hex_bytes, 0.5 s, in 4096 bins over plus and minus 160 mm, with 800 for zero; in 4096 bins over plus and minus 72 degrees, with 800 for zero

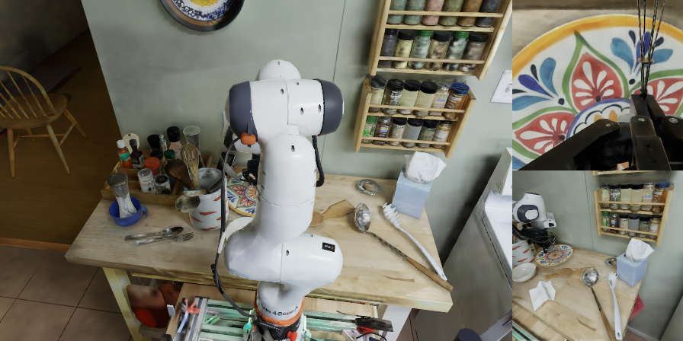R 5 896 958, -12 99 -6, -99 -12 -5, 4. Camera 979, 0 64 77, 100 0 0

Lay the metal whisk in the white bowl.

C6AA0A84A70085358EFFF
